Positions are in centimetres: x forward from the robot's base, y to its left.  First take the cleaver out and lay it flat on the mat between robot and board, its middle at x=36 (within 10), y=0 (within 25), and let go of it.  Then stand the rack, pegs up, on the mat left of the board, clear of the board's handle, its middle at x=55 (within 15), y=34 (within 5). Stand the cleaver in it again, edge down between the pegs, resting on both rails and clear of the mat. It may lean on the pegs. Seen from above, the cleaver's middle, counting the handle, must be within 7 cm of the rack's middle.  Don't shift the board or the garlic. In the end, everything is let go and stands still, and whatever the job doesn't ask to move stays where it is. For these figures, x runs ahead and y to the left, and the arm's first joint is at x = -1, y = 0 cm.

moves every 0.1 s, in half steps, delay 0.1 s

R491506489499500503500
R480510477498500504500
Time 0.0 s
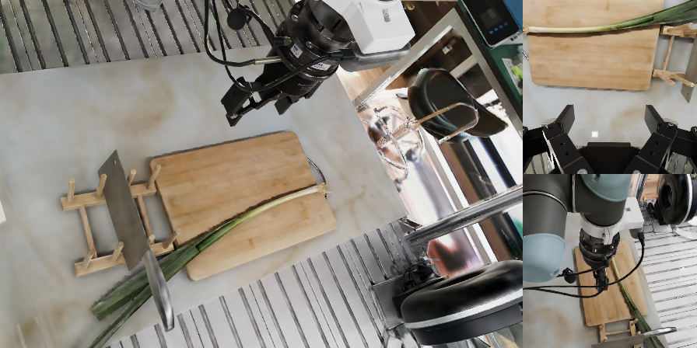C556 R555637341499600501589500547087

R455524445494502509487
R439532423491504513487
R421544403492504517475
R415546398490504518488
R411546391489504519477
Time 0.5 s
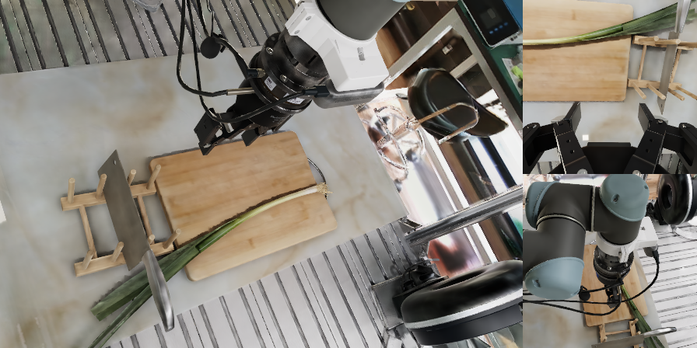C556 R544643326490599497589510545067

R411548391489504519488
R422556408494504516482
R432558420494502513493
R454550451495502508493
R470540472
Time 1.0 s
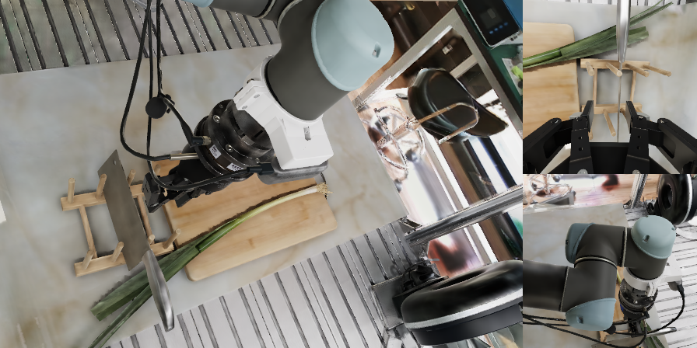C556 R525656304477597490588525541043

R488524493
R495512496
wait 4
R494508499
R492516498
R487536499500500500493
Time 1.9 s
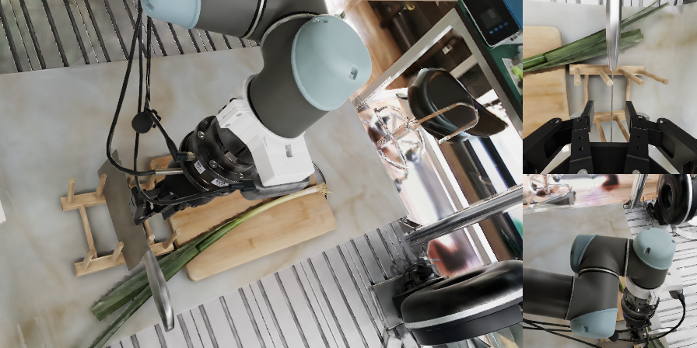C556 R523660303477597489588526541042

R485548498500498500493
R485546498500498500491
R487532499
R493516500502500499465
R498508501502500499467
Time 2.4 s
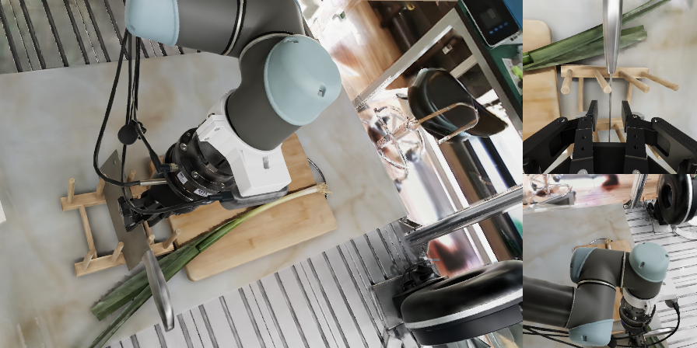C556 R521668302477597489587526541032

R500502500500500500469
R500500500500500500486
hold
hold
hold
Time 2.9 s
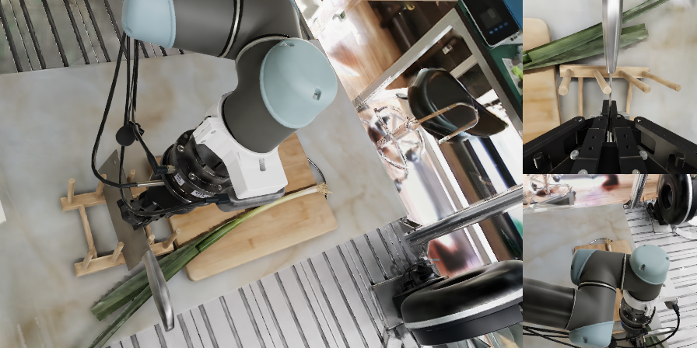C556 R520669302477597490587525541004

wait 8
R500488500
R499478498
R499442498
R499414498
R503380501
R505370504
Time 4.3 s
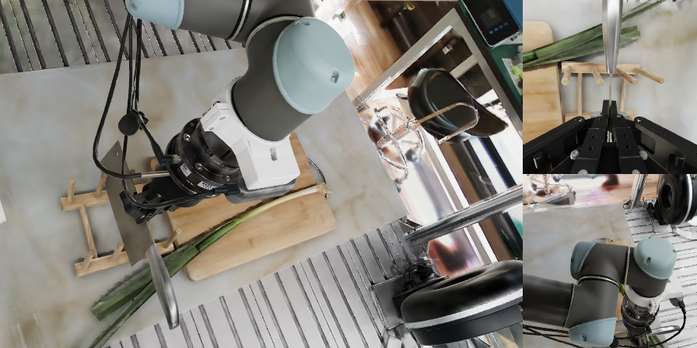C556 R520659303477597490587525542004

R515384519500510504497
R521408536502518511497
R532456565504532521497
R536488582507540526497
R544518598508548531497
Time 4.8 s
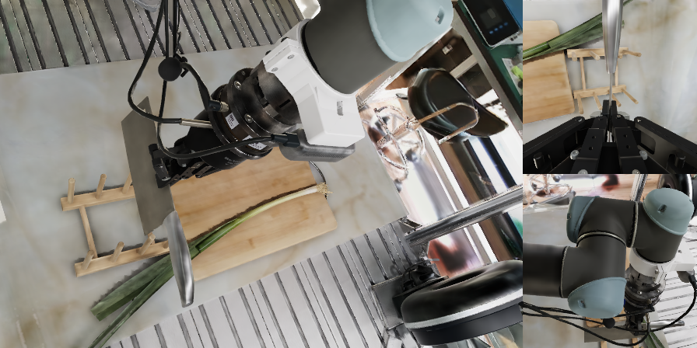C556 R524639311468595496590532530004

R543520601509548532497
R545524604510550534497
R544524602512550533497
R544524602509550532497
R544524602509548532497
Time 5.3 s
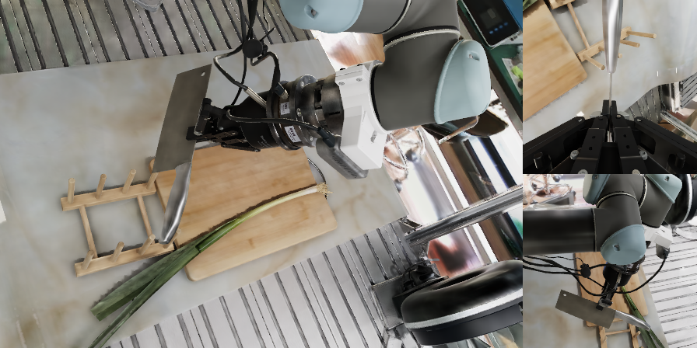C556 R534644334448583521585553498004

R545524604509550532497
R547526603509550532497
R548526605509550532497
R548524605510550534497
R546524606512550533497
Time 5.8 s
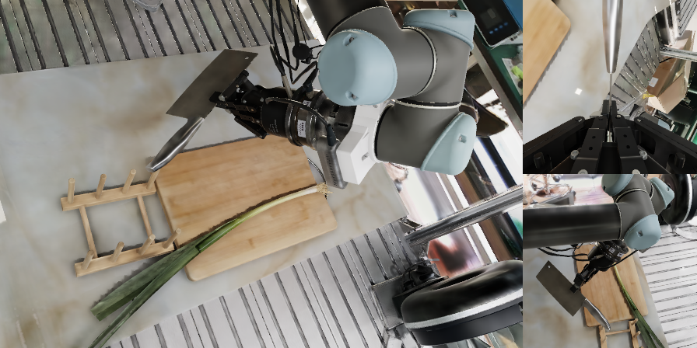C556 R544650358442566548562574473004

R547524603512550533497
R545534600509546530497
R544542598508542528497
R536568586506528520497
R533588574504518514497
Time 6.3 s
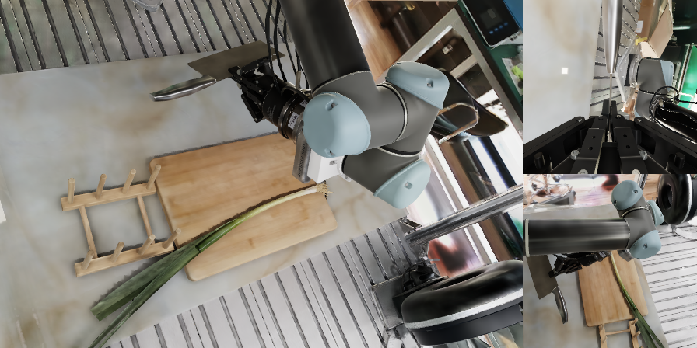C556 R554658381451549573531587462004

R525602558502508506497
R520600546
R511578528
R507556519
R503526508
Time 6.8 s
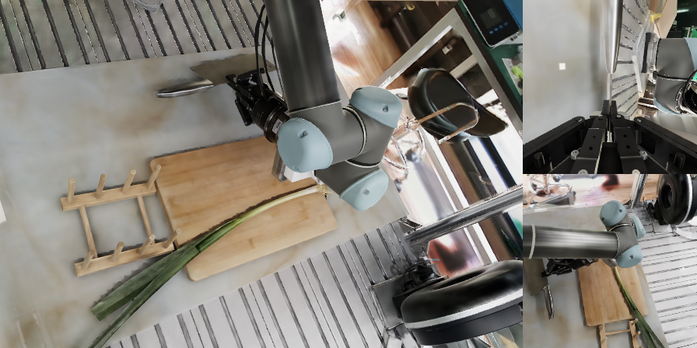C556 R559678391454546576525589461004

R503516505
R501504502
hold
hold
hold
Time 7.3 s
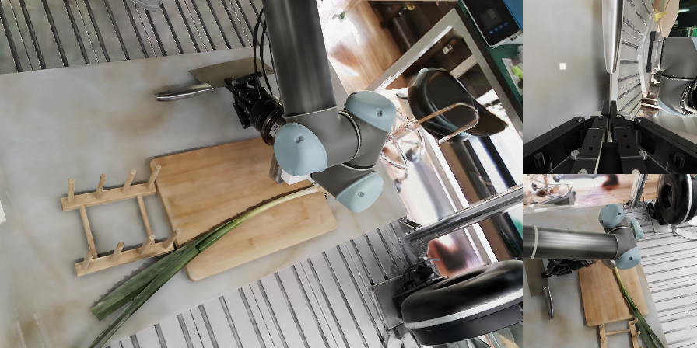C556 R559681392454546576525589461004

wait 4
R500500500496500498514
R499502498495500496500
R500502496486500493514
R501502494481500489500
R505502490470502483508
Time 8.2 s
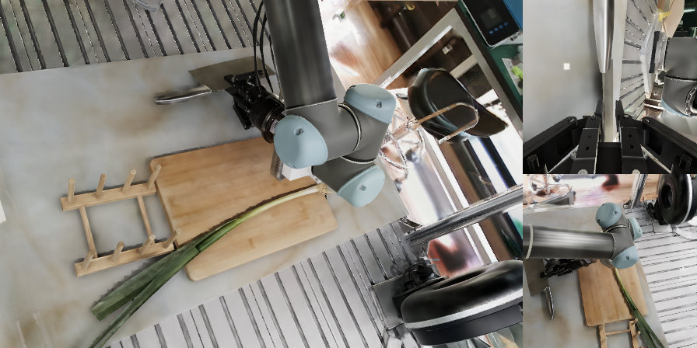C556 R559682392455551573527586457018

R508504483466502481508
R507494470462502477508
R505486459458502475500
R488458437459504477500
R474440422464506480500
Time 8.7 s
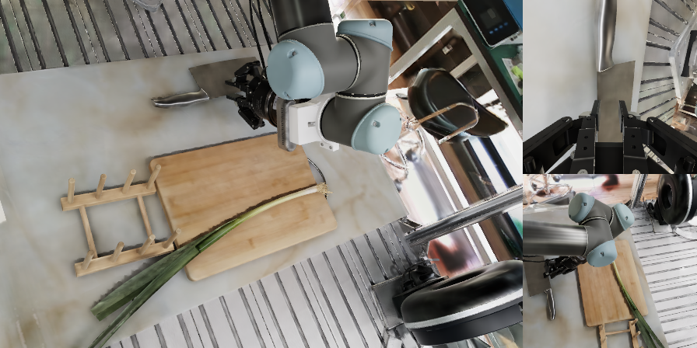C556 R560681386466576556539565435026

R458418406469506484500
R456412402471506485500
R451420394472508487500
R449432390472508487500
R442456380475506487505
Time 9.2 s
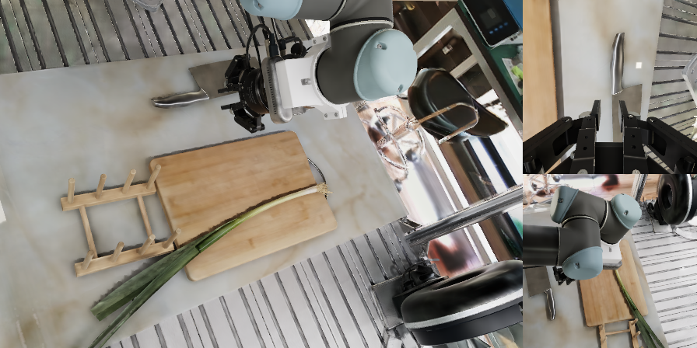C556 R551664365479590538542543420026

R439470375477506491505
R436484370480506491507
R436488370480506491500
R436490370482504490505
R436490370482506490500
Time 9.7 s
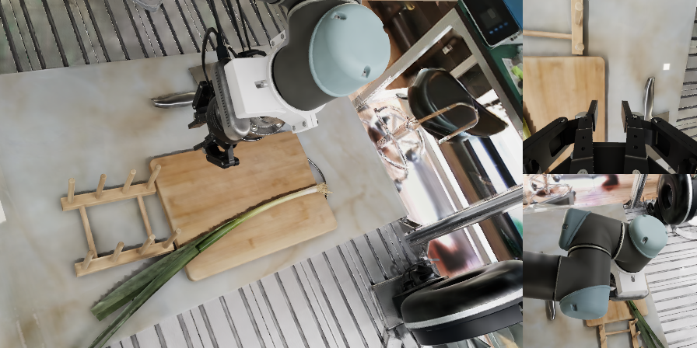C556 R538658338488597523541526412033

R437490369480506491505
R436490370479506490500
R436490370480504491506
R433488370482504490500
R443500385483504492505
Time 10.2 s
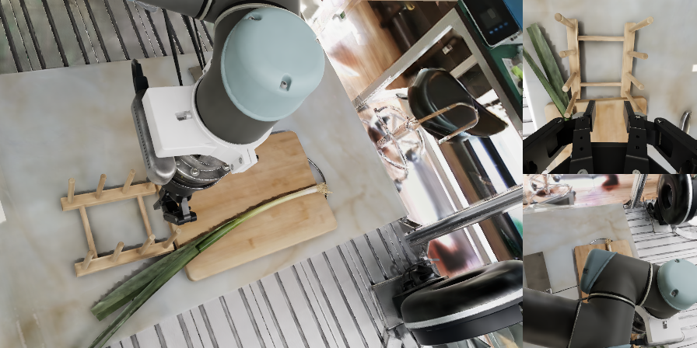C556 R523656309496600509538510408040

R449512398486504493500
R469522437490504495500
R480524461493502497500
R492516488
R495504492
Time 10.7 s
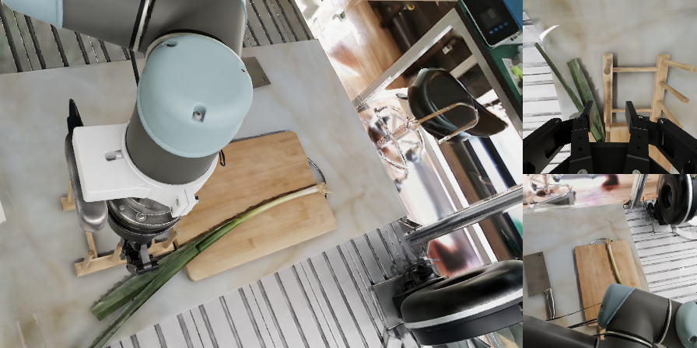C556 R515659292500600500536500407043

hold
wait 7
R500512500
R500522500
R501546502
R503562501
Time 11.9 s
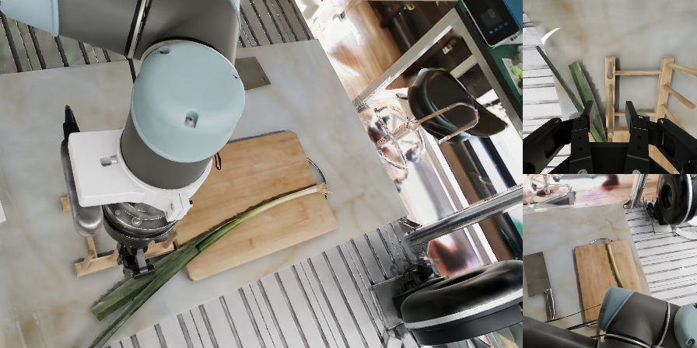C556 R515662291500600499536499407043

R504560502
R504544502
R502522503501498502460
R502510503501498502460
R501502502500498500460
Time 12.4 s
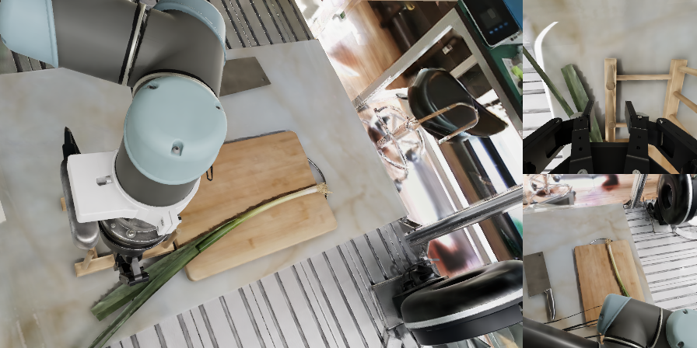C556 R515671291500600500536499407033

R503500501502500499476
R503500501502500499490
R499500503500500500490
R499500503500500500490
hold
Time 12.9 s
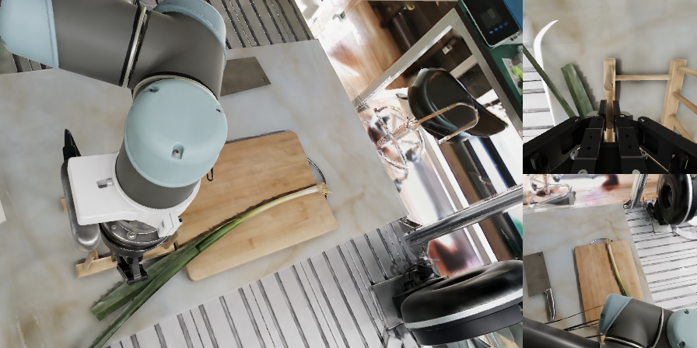C556 R515672291500600499537499407010

hold
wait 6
R498492501
R496482505
R491456513
R487432520
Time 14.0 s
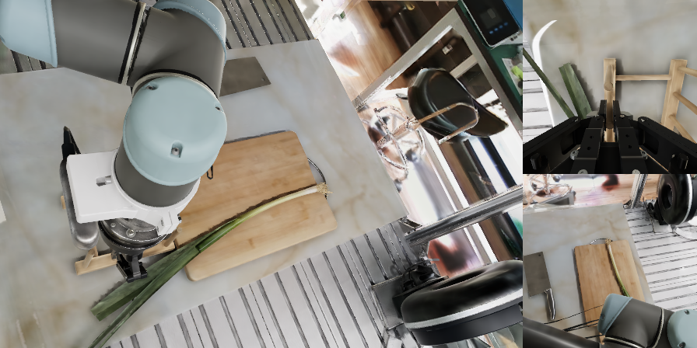C556 R515670292501600501537500407010

R493412533
R501408542
R533424555498498501490
R558444560498496501490
R595476570498494501490
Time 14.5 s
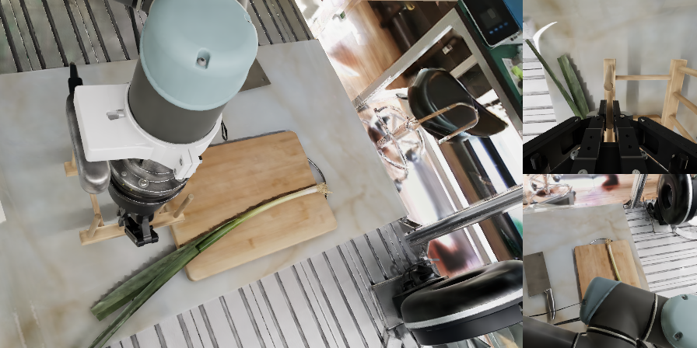C556 R516653301500600500537500407010

R610492572500494500490
R623502573500494500490
R620502573500494500490
R621504574499492498490
R621504574499492498490
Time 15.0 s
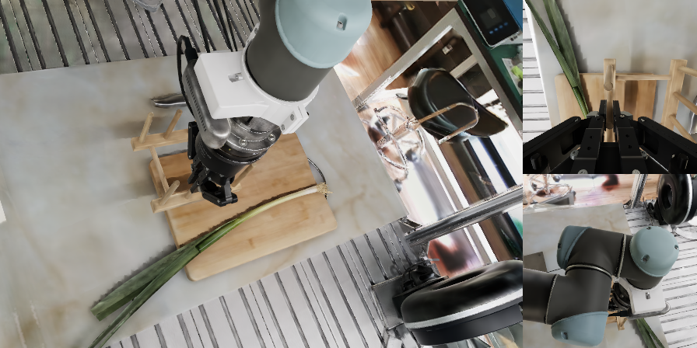C556 R544653319500600501542500409010

R623504573499492498490
R622504572498494501490
R620504573498494501490
R621504574498494501490
R620502573500494500490
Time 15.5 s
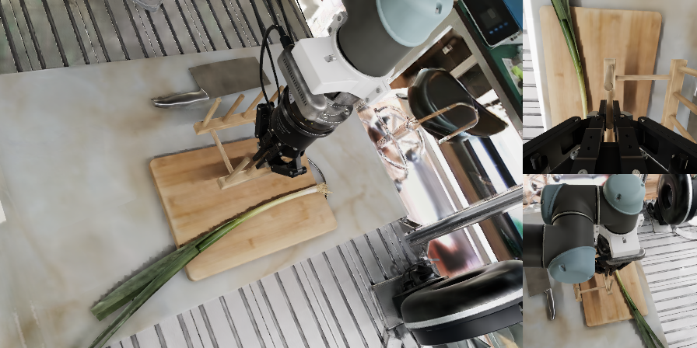C556 R569654333500600500546500411010

R621504574500494500490
R620504573500494500490
R621506574500492500490
R620506573500492500490
R620506573500494500490
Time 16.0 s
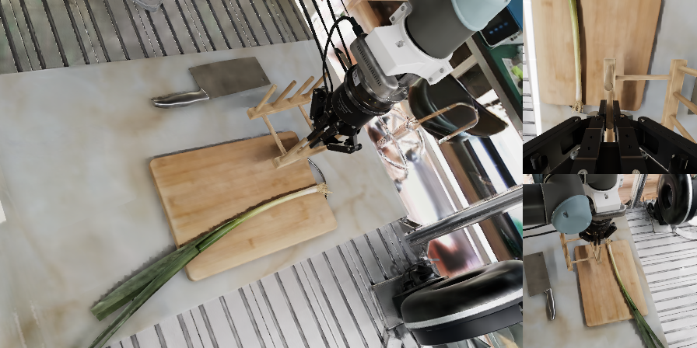C556 R596655350500600500550500414010

R620508573500494500490
R620508573500494500490
R609524566500494500490
R597540559
R567562542499496498490
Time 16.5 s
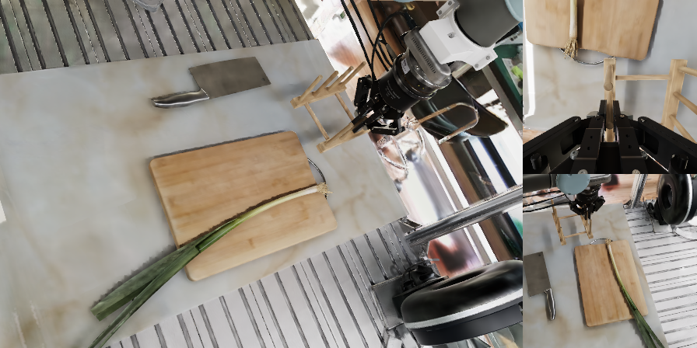C556 R622658366500600500554500416010

R547570529
R522560516
R514544510
R503524505
R500516504
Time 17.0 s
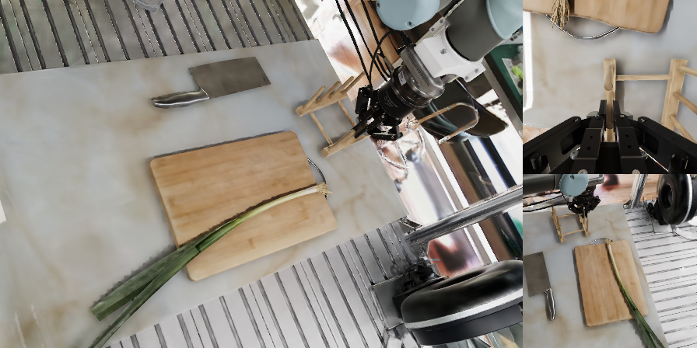C556 R630670370501600500555499417010

R500506504
R502502503
hold
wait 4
R500500500500500500514
hold
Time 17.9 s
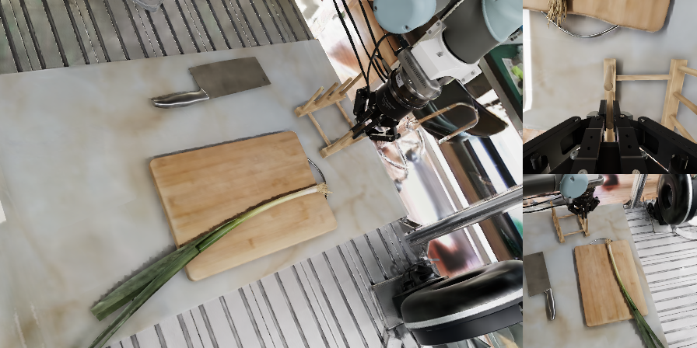C556 R631672371501600500555500417010

hold
R500500500500500500490
R500500500500500500487
R500500500500500500487
hold
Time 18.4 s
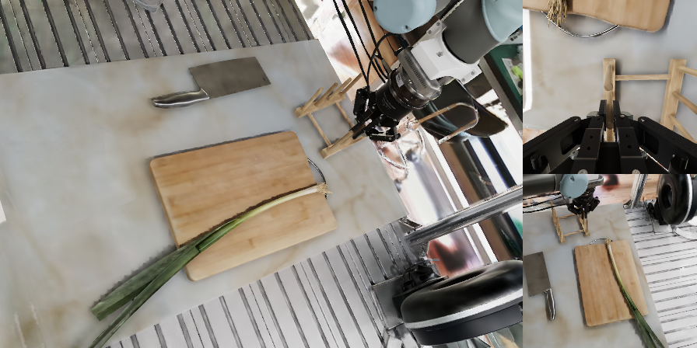C556 R631672371501600500555500417010

hold
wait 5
R500490500500500500521
R500480500500500500521
R491446501500500500526
R484416501500500500512
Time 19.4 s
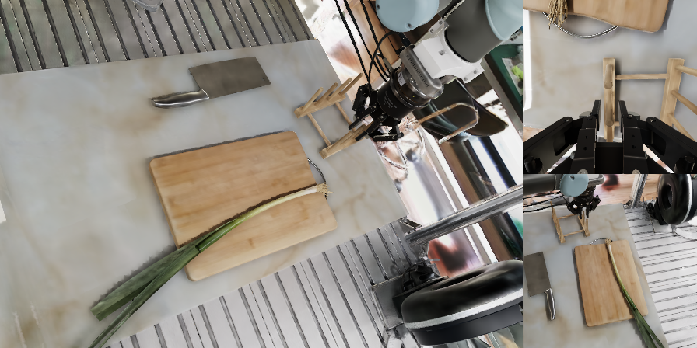C556 R630670371500600500555500417028

R447418506500500500508
R414442507
R375474513
R361488513500502500500
R353504516
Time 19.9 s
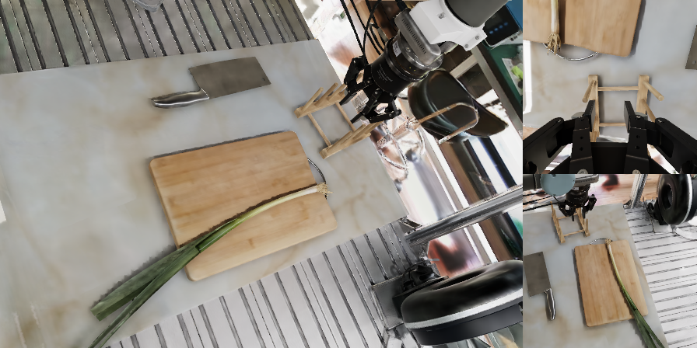C556 R614657373500600500555500417039

R353508516
R358524515
R359536514
R362548515
R362550515
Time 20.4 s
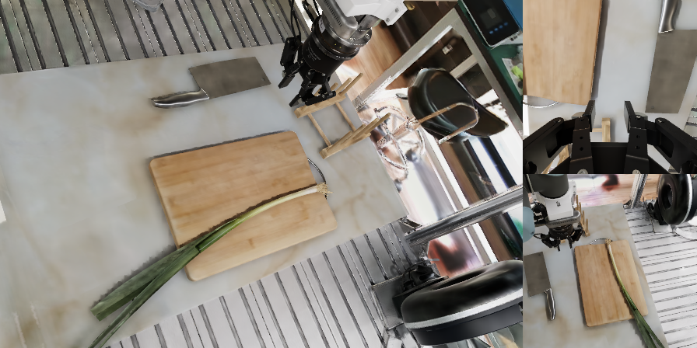C556 R581662377500600500555500416039

R364554514
R364554514
R375558513
R389560512
R427554509
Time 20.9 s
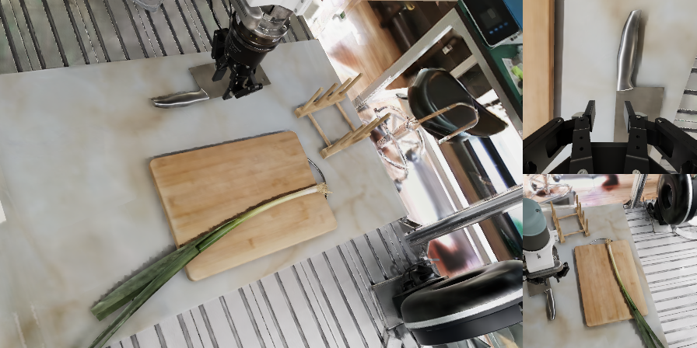C556 R551674380500600500555500416039

R458544505
R487524501
R494512502
hold
hold
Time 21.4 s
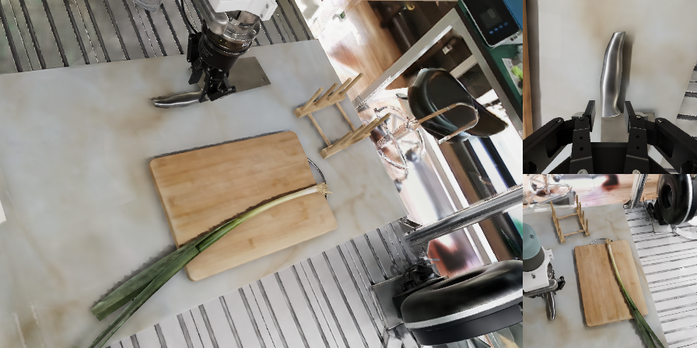C556 R544681380500600500555500416039

R498508501
R500514500
R500526500
R500532500
R498530501
R498522501
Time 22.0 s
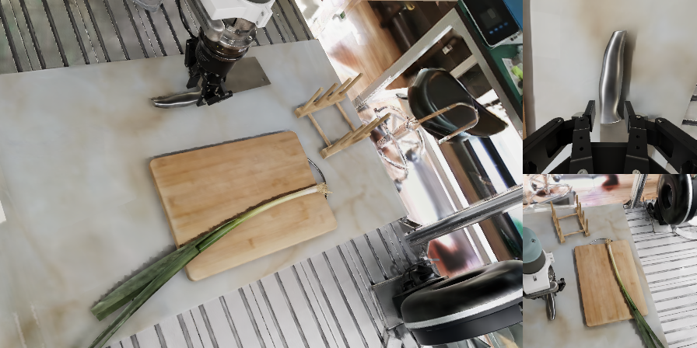C556 R544686380500600500555500416039

R500512500
R500508500
hold
hold
hold
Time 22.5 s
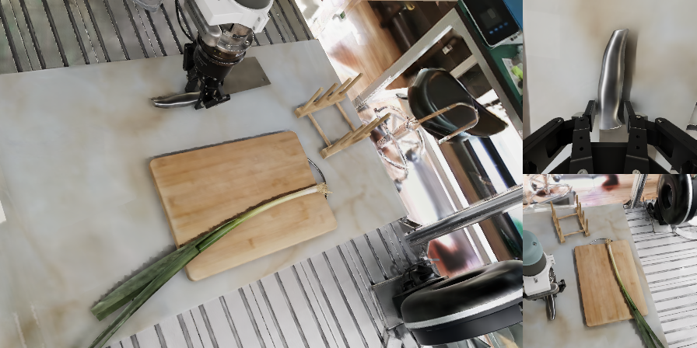C556 R544688380500600500555500416039

hold
R500500500500502500461
R500500500500502500461
R500500500500500500463
R500500500500500500473
R500500500500500500473
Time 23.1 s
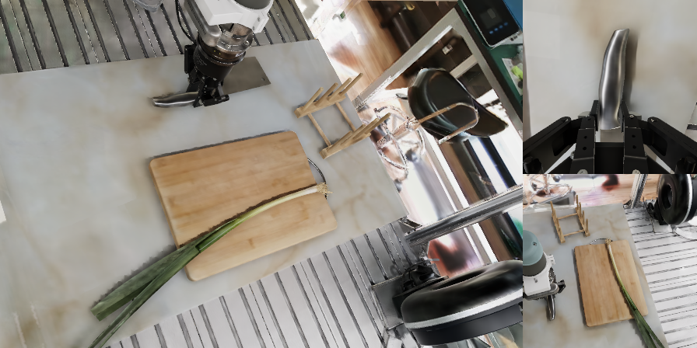C556 R544688380501600500554500416027

R500500500500500500473
hold
hold
hold
hold
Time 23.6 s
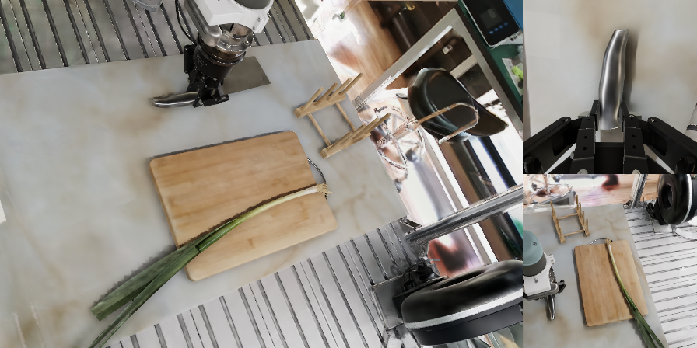C556 R544688380500600500554500416027

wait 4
R500496500498500501490
R500492500495500503490
R510482494487492501490
R520474487482486497490
R539468475474474488490
R551468468470466483490
R561468466467458478490
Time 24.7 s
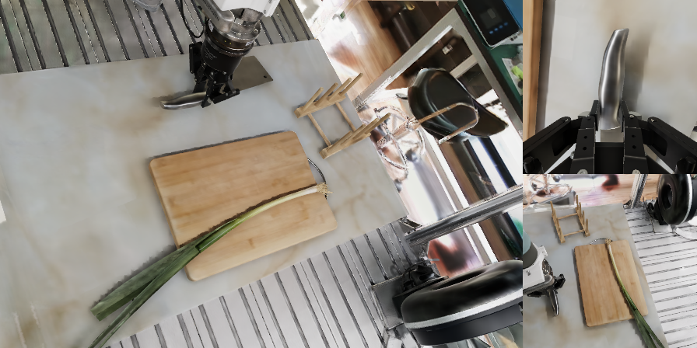C556 R549683377506599485565485426027

R562468467468456476490
R564470473470456472490
R566470477472456471490
R565470482473456470490
R565470487475456468490
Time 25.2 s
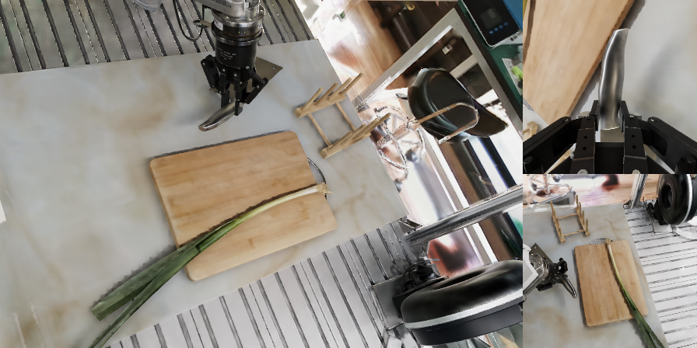C556 R563677372532590471579458455027

R561472492477456465490
R562472496479454464490
R558474498482454464490
R557476504485454465490
R554478506488456463490
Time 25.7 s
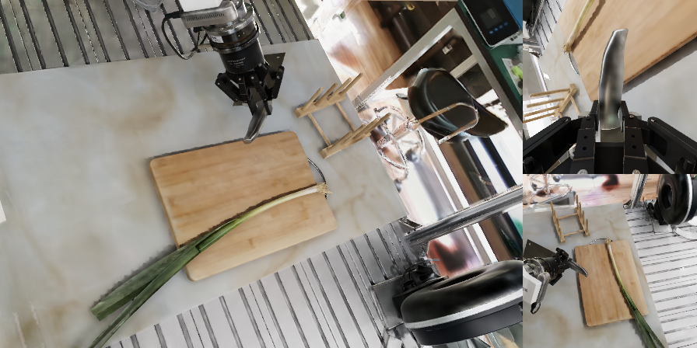C556 R577671371565572475573432492027

R552476507490456462490
R550476508491456460490
R547478510494456461490
R546466509499458465490
R548456505503460472490
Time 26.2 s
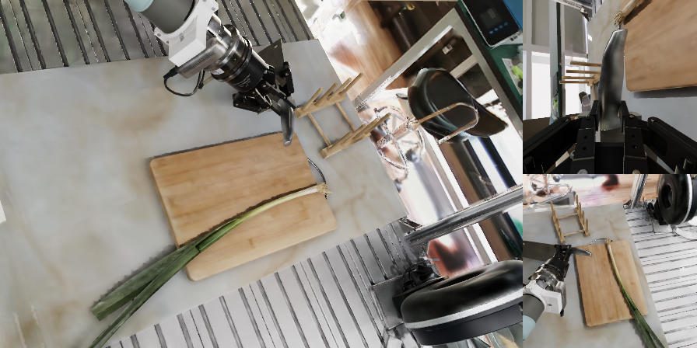C556 R589666374589545502544412519027

R558426501507460481490
R563408498509458487490
R569388493512458492490
R571386492513458494490
R588404489512464497490
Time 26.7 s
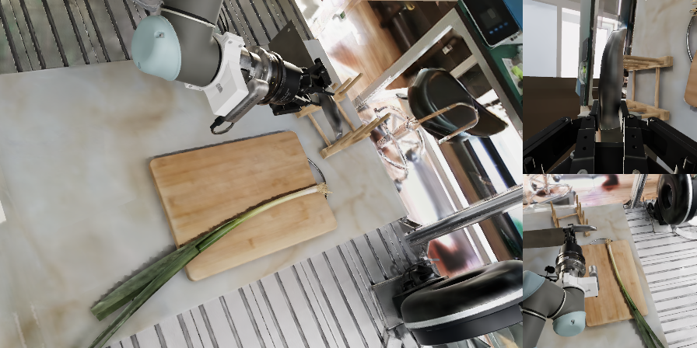C556 R602648374589534531528407523027

R598426487511468498490
R620466483509474499490
R631482478507478500490
R635504480506484501490
R628504482506486501490
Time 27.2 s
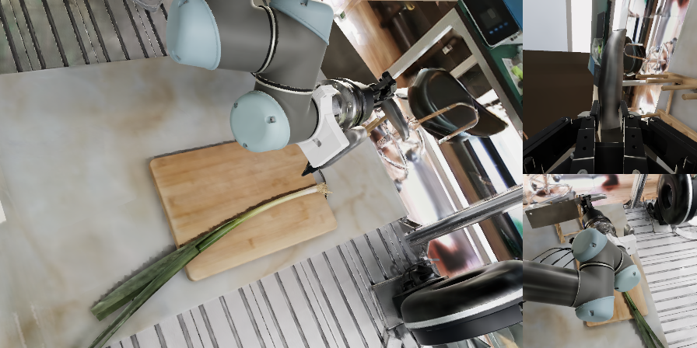C556 R627637370579530553522405522027

R603514491504490500490
R583518496503492498490
R547518503
R528514503
R508506502
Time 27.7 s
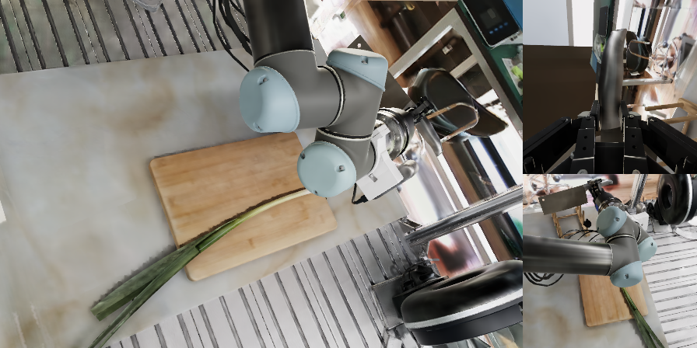C556 R646640369575529559520404521027

R504502502
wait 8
R502508499
R502516499501500502490
R501540497504500502490
R498558497507500503490
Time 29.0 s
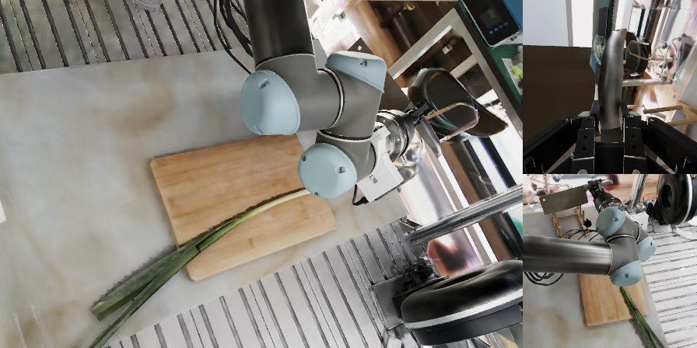C556 R647642369576529559520404520027

R496578498509500499490
R495582496507498496490
R495584496507498493490
R495582496506498491490
R495564496506500494490
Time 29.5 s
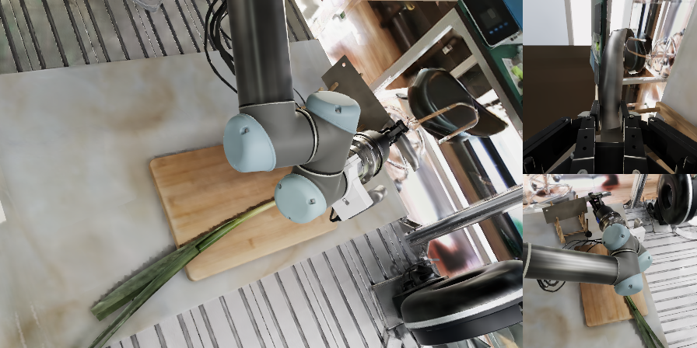C556 R647659368575524561518403515027

R496550498
R497528499
R497520499
R497508499
R497506499
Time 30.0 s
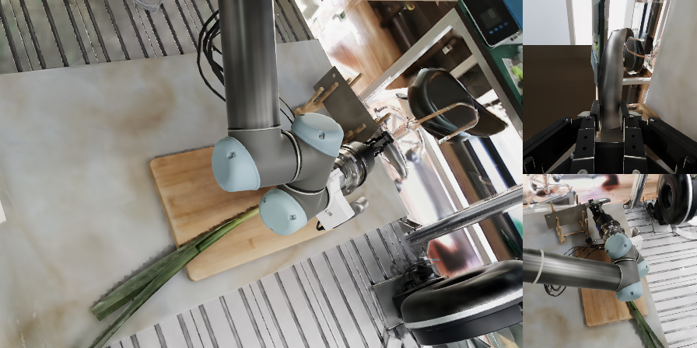C556 R647667368576521562516402514027

R497504499
hold
hold
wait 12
R500500500499498498514
R500500500499498498505
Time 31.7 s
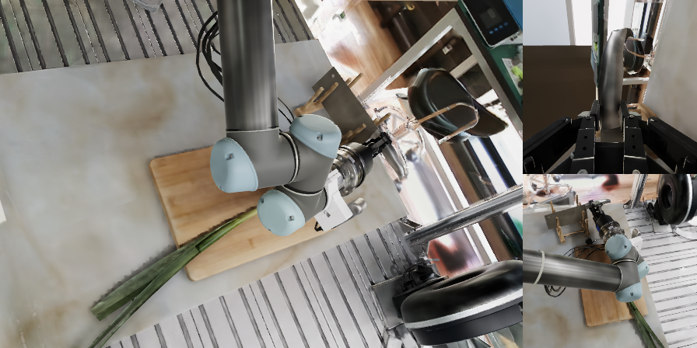C556 R646667368576521562516402513027

R500500500500500500505
hold
hold
R502494499
hold
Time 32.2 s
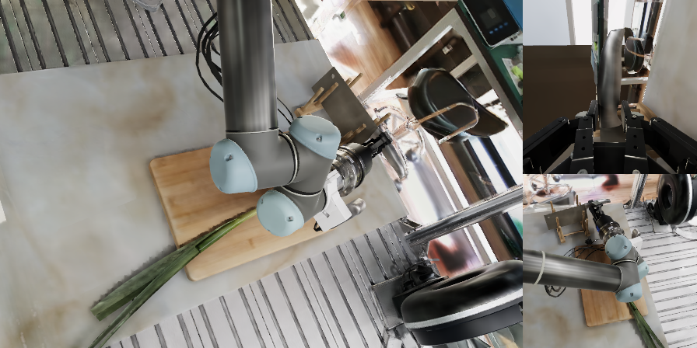C556 R646668368576521562516402513032

hold
hold
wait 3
R491498494500500500518
R484496486500500500518
R466488472499500498519
